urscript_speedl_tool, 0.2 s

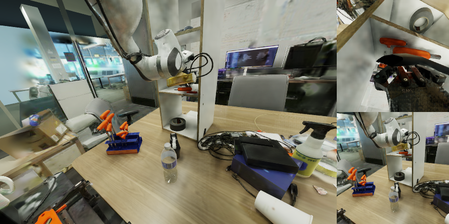R 118 148 693, 40 73 55, -90 20 39, 11. Camera 487, -3 41 91, 100 8 0

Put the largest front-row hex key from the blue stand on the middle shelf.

speedl(in_tool([0.011, 0.000, 0.030, 0.00, 0.00, 0.00]), a=5)
rq_move(255)
